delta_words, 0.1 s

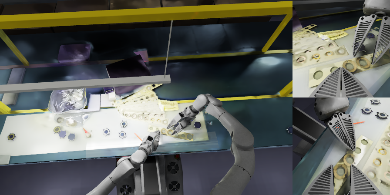R 159 1266 461, -51 82 -26, -46 -1 89, 44. L 78 1282 456, 42 57 70, 86 0 -51, 0. Camera 1301, 0 87 49, 100 0 0

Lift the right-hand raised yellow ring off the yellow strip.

R down 5 tipaway 0 open 1 L right 0 tipaway 0
